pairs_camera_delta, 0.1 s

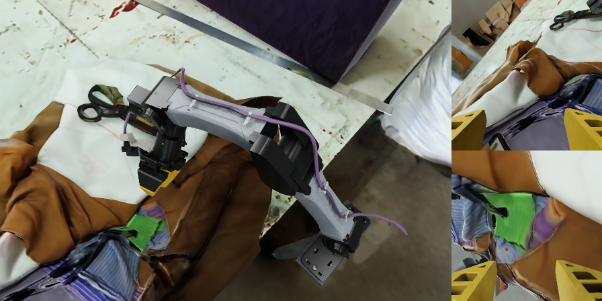R -157 82 663, -31 87 37, 33 -27 91, 46. L -286 257 425, -41 -69 59, 78 7 63, 62. Camera 759, 0 -37 -93

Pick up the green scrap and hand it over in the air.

R: position x=-6 y=+40 z=+15 rotation rx=-7.8 ry=-2.2 rz=-1.7 grip=-1 | L: position x=+23 y=-18 z=+8 rotation rx=-0.1 ry=-5.2 rz=+15.0 grip=-4
